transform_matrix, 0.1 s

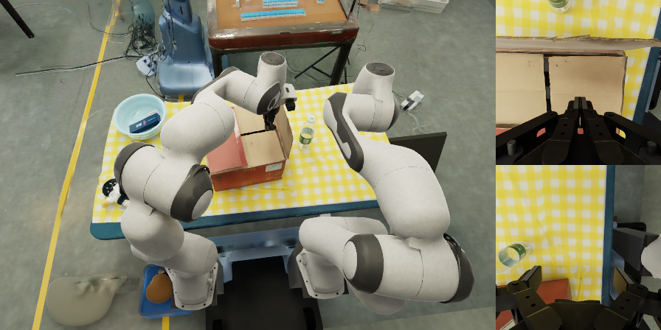R 329 -334 344, -3 0 -100, -100 2 3, 85. L 448 -76 303, 0 0 -100, -99 -13 0, 1. Camera -194 36 1192, 48 -2 -88, -8 -100 -1
right matrix: -0.022 -0.999 -0.027 0.329 -1.000 0.022 0.000 -0.334 0.000 0.027 -1.000 0.344; gripper: 0.085
left matrix: 0.131 -0.991 0.003 0.448 -0.991 -0.131 -0.003 -0.076 0.004 -0.002 -1.000 0.303; gripper: 0.001

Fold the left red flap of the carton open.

right matrix: -0.024 -0.999 -0.027 0.329 -1.000 0.024 0.001 -0.333 0.000 0.027 -1.000 0.344
left matrix: 0.132 -0.991 -0.026 0.462 -0.976 -0.134 0.170 -0.043 -0.172 0.003 -0.985 0.280; gripper: 0.000
